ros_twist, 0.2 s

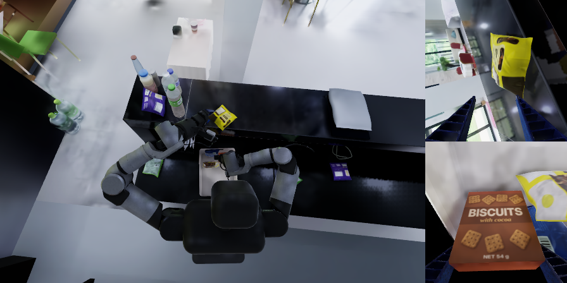R 397 -54 121, 36 1 -93, -2 100 1, 96. L 500 46 488, 59 -63 -50, -35 36 -86, 61. Camera 54 54 1281, 36 -2 -93, -1 -100 1

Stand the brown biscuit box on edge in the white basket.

right_twist: {linear: {x: 0.006, y: -0.001, z: -0.012}, angular: {x: 0.00, y: 0.03, z: -0.04}}
right_gripper: {position: 0.090}
left_twist: {linear: {x: 0.000, y: 0.000, z: 0.000}, angular: {x: 0.00, y: 0.00, z: 0.00}}
left_gripper: {position: 0.061}
